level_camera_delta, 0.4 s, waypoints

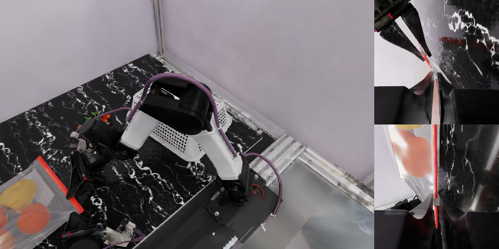R -331 648 284, -77 42 -47, 31 90 29, 8. L -300 651 219, -26 31 92, 7 95 -30, 6. Camera 698, 0 77 64, 100 0 0

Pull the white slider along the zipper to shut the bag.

R444501563502504501492 L503500502499503500494
